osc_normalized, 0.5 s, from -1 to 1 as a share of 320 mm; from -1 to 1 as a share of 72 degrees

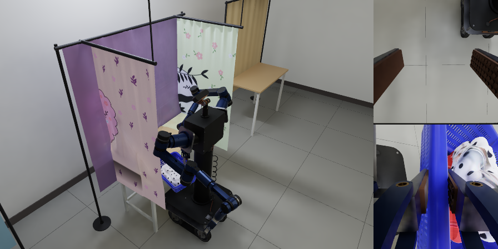R 44 122 94, -44 59 -68, 18 80 57, 17. L -476 553 133, 36 -10 -93, -1 -99 11, 75. Camera -1039 1511 1625, 51 -66 -55, -79 -61 0

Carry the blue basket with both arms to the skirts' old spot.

[0.000, 0.000, 0.000, 0.000, 0.000, 0.000, 1.00, -0.002, -0.099, -0.021, -0.027, -0.017, 0.059, -0.99]
